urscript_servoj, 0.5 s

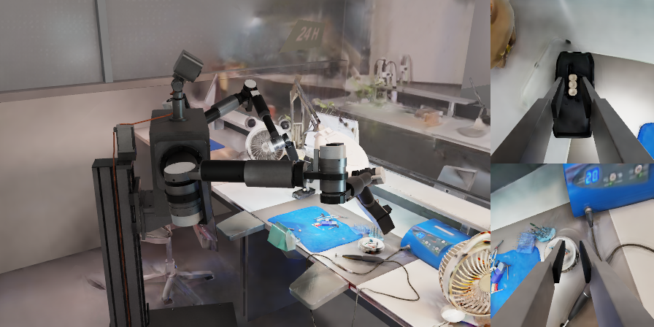R joints 6 64 -15 -80 79 44 54, 734 -183 106, 52 33 -79, 21 -94 -25, 16. L joints -18 58 39 -115 -66 71 -123, 615 357 40, 39 28 -88, 57 -82 -1, 19. Torso joints 492. Base. Camera 55 -1515 861, 14 93 -34, 99 -15 0
servoj([0.1033, 1.1151, -0.2627, -1.4029, 1.3872, 0.7733, 0.9386]) # right
rq_move(205) # right
servoj([-0.3217, 1.0067, 0.6750, -2.0042, -1.1444, 1.2468, -2.1409]) # left
rq_move(197) # left
set_torso([0.492])
set_base([0.000, 0.000, 0.0000])

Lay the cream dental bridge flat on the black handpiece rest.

rq_move(204) # right
servoj([-0.3475, 0.9992, 0.6624, -2.0123, -1.1755, 1.2607, -2.1242]) # left
rq_move(187) # left
set_base([0.000, 0.000, -0.0002])
